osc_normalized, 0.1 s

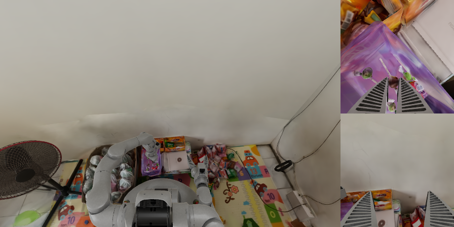R 409 -247 551, 93 -1 -36, -1 -100 1, 119. L 516 81 245, 5 -1 -100, -58 -82 -2, 22. Camera -125 -64 1653, 64 0 -77, 0 -100 0

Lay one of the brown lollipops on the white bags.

[0.000, 0.000, 0.000, 0.000, 0.000, 0.000, -0.98, -0.031, 0.001, 0.133, -0.024, -0.003, -0.030, 0.87]
